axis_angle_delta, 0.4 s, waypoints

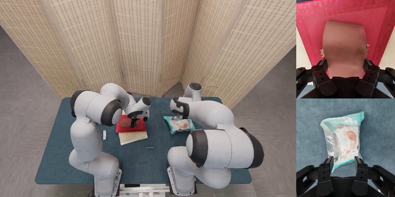R 347 -293 190, -1 0 -100, -100 -2 1, 42. L 366 104 43, -1 39 -92, -100 -1 0, 68. Camera -170 -10 1159, 57 -2 -82, -3 -100 1

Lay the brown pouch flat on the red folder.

right position: 0.0 0.0 0.0; rotation: 0.35 -0.75 -0.56 0.1; gripper: 4.2
left position: 0.0 0.0 -0.1; rotation: 0.44 -0.18 -0.88 0.3; gripper: 8.5
